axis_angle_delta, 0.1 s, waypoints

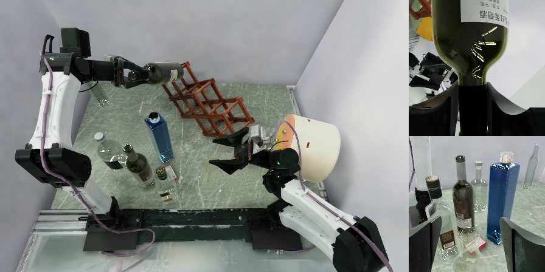R 165 -63 288, 16 95 26, 99 -16 -2, 68. L 360 155 408, 34 -87 -36, 54 -13 83, 28. Camera -126 -3 854, 52 -4 -85, -1 -100 4

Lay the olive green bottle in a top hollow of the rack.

right position: -0.1 0.2 0.0; rotation: 0.10 -0.82 0.57 1.1; gripper: 7.0
left position: 3.0 -2.0 -2.0; rotation: -0.05 -0.91 -0.41 24.8; gripper: 0.0
